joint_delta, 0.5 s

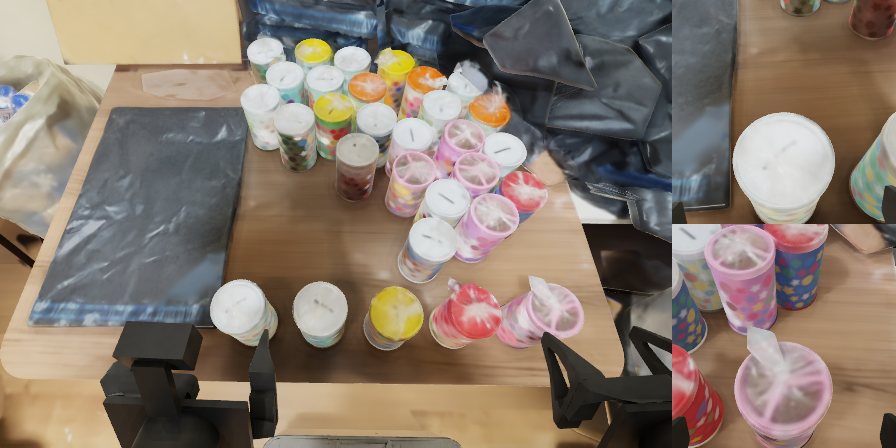R joints 45 -16 9 139 -14 -36 -17, 324 -181 146, 82 5 -57, 7 -100 1, 85. L joints -46 12 -8 -139 11 36 -17, 320 186 142, 81 -1 -58, -2 -100 -1, 86. Camera 273 74 502, 44 0 -90, 2 -100 1

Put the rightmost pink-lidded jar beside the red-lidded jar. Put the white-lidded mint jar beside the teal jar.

R502497500500499500500501 L497501500498504495502501
